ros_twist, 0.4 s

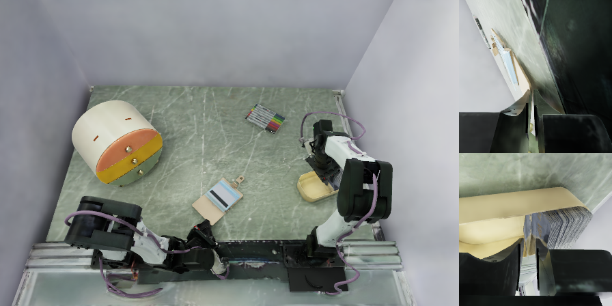R 257 -389 49, 7 -29 -95, 40 -87 30, 16. L 105 44 11, 64 -55 -54, -39 37 -84, 3. Camera -180 10 948, 52 -4 -85, -1 -100 4

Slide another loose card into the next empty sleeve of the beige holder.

right_twist: {linear: {x: -0.001, y: -0.001, z: -0.001}, angular: {x: 0.00, y: -0.01, z: -0.01}}
right_gripper: {position: 0.016}
left_twist: {linear: {x: 0.000, y: 0.000, z: 0.000}, angular: {x: 0.00, y: 0.00, z: 0.00}}
left_gripper: {position: 0.000}
